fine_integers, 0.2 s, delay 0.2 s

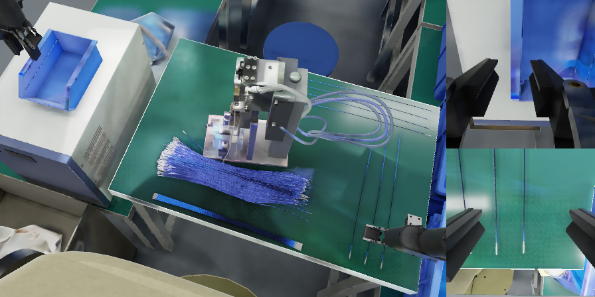R 362 -334 38, 21 -1 -98, 0 -100 1, 76. L 487 577 195, -2 1 -100, 1 -100 -1, 32. Camera 69 -40 938, 40 13 -91, 32 -95 0
36237,-33413,3822,31165,52,3294,7592,48657,57717,19460,-31319,-145,269,3211

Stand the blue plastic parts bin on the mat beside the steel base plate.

36093,-33052,3650,31203,118,3271,7759,48719,57455,15269,-31314,151,279,3358
